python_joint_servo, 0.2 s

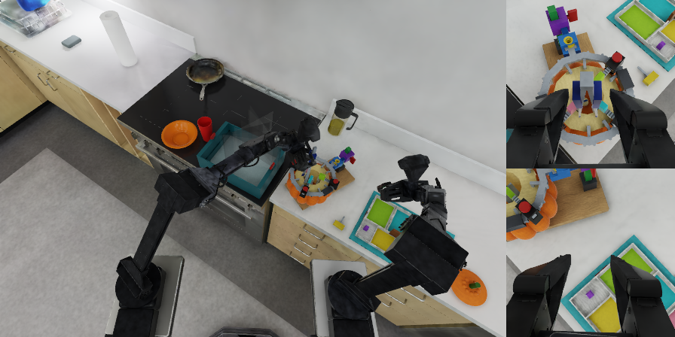R joints -44 0 37 52 43 -94, 340 -460 262, 60 15 -79, 25 -97 0, 41. L joints -44 40 -28 -38 41 55, 433 -212 281, 17 -72 -67, -97 -24 2, 44. Camera -99 -23 1082, 51 2 -86, 5 -100 1
right.servo_j([-0.767, -0.004, 0.640, 0.912, 0.742, -1.643])
right.gripper.move(0.041)
left.servo_j([-0.767, 0.705, -0.489, -0.662, 0.711, 0.966])
left.gripper.move(0.044)

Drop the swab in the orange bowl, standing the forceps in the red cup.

right.gripper.move(0.040)
left.servo_j([-0.767, 0.701, -0.486, -0.662, 0.711, 0.966])
left.gripper.move(0.021)
